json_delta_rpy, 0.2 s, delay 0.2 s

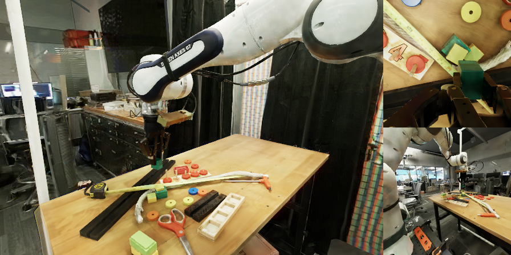R 685 126 144, 2 2 -100, -23 97 2, 24. Camera 133 473 423, 70 -66 -25, -69 -72 -3

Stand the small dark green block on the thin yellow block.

{"arm": {"position": {"x": -0.6, "y": -0.1, "z": 0.1}, "grip": 0.01}}
